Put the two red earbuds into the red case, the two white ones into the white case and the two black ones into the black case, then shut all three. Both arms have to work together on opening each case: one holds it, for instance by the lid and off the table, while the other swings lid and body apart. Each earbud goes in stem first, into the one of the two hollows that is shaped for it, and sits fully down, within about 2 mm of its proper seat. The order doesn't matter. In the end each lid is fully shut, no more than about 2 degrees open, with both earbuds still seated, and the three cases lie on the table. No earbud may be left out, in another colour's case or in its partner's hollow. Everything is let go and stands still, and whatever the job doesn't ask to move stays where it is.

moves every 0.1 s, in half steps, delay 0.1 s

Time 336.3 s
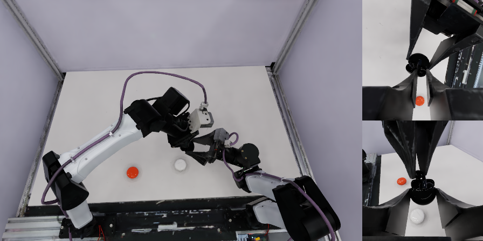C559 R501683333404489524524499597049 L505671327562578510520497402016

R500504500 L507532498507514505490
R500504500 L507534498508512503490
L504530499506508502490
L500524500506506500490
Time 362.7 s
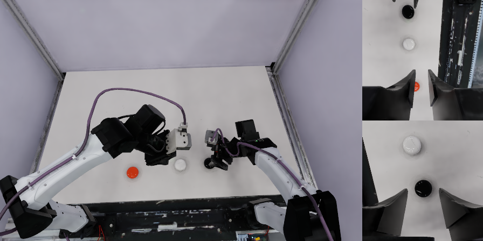C559 R525710331424565510516504599062 L488670312562578507510501401024

done
